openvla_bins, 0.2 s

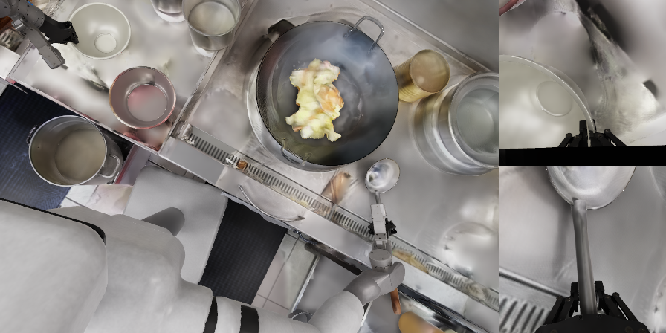R 487 200 1018, 41 -35 84, 87 -13 -48, 21. L -553 -397 877, 14 -2 99, -91 39 14, 2. Camera 993, 14 -8 -99

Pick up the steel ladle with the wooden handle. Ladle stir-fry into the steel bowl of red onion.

139 117 99 142 150 117 0 151 138 103 128 126 127 0
